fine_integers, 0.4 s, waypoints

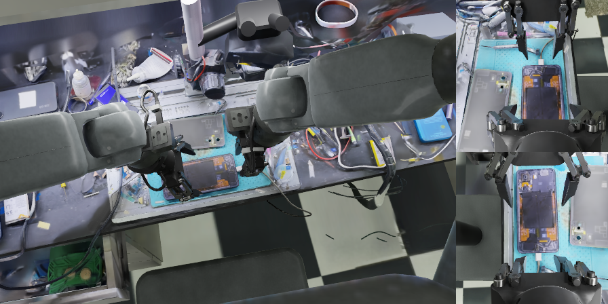R 399 -85 37, 0 21 -98, 100 3 0, 48. L 394 9 34, 0 -42 -91, -100 -2 1, 89. Camera 114 -9 958, 32 -6 -94, -17 -98 0
39853,-8475,3665,-20810,-21368,-2255,4772,39371,858,3373,19994,-19571,4390,8874

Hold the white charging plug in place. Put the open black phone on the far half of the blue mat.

39553,-8516,1472,-20756,-21359,-2169,2577,39420,892,1382,20082,-19501,4401,8934
